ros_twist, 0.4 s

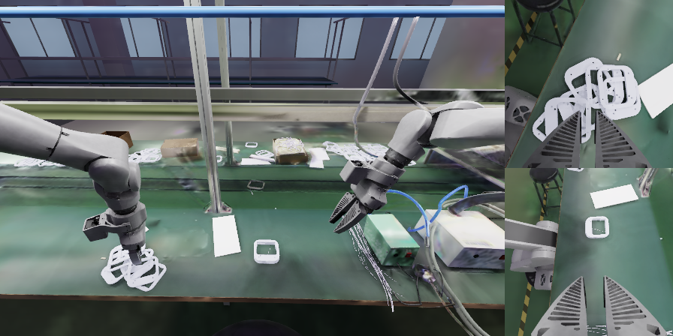R 336 -238 161, 0 41 -91, 100 0 0, 32. L 307 391 46, 11 19 -98, 92 36 17, 24. Base. Camera -117 24 627, 86 0 -51, 0 -100 0

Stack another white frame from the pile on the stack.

right_twist: {linear: {x: 0.000, y: 0.000, z: 0.000}, angular: {x: 0.00, y: 0.00, z: 0.00}}
right_gripper: {position: 0.033}
left_twist: {linear: {x: 0.012, y: -0.009, z: -0.011}, angular: {x: -0.02, y: -0.03, z: -0.01}}
left_gripper: {position: 0.024}
cmd_vel: {linear: {x: 0.000, y: 0.000}, angular: {z: 0.000}}
